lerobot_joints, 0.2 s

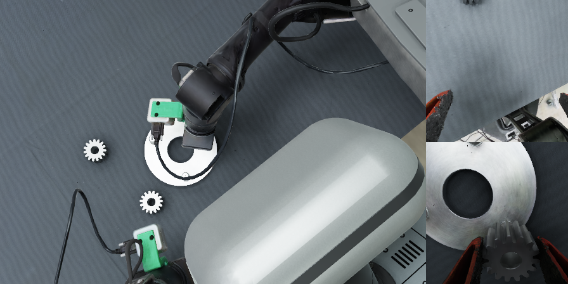R joints 17 161 -62 -29 -92 56, 334 -53 54, 5 5 -100, 68 -73 0, 42. L joints 0 134 -20 53 89 -87, 170 131 91, 11 -34 -93, -36 -89 28, 93. Camera 166 62 1037, 13 -11 -98, -64 -77 0
{"right_j1.pos": 17.2, "right_j2.pos": 161.5, "right_j3.pos": -62.0, "right_j4.pos": -28.8, "right_j5.pos": -92.3, "right_j6.pos": 55.7, "right_grip.pos": 45, "left_j1.pos": -0.3, "left_j2.pos": 133.8, "left_j3.pos": -19.8, "left_j4.pos": 52.7, "left_j5.pos": 88.7, "left_j6.pos": -87.3, "left_grip.pos": 100}

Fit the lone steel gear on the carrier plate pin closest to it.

{"right_j1.pos": 16.5, "right_j2.pos": 161.4, "right_j3.pos": -62.5, "right_j4.pos": -29.2, "right_j5.pos": -91.8, "right_j6.pos": 55.2, "right_grip.pos": 26, "left_j1.pos": -0.3, "left_j2.pos": 133.8, "left_j3.pos": -19.8, "left_j4.pos": 52.7, "left_j5.pos": 88.7, "left_j6.pos": -87.3, "left_grip.pos": 100}
